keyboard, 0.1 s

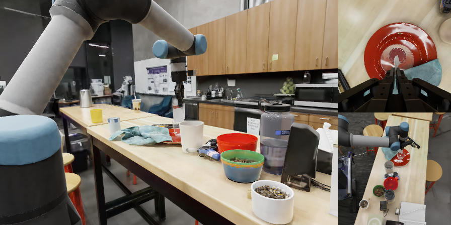R 50 112 1013, 1 100 1, -26 1 -96, 3. Camera 291, -1 15 99, 100 5 0

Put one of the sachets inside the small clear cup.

> f6 x3
